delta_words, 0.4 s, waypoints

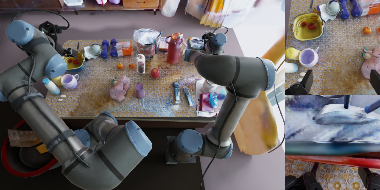R 446 913 866, 0 88 47, 100 0 0, 63. L -385 601 557, -1 87 49, 100 2 -1, 88. Camera 1019, 0 87 49, 100 0 0

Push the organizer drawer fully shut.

R right 6 up 29 near 24 tipnear 1 close 10 L open 1
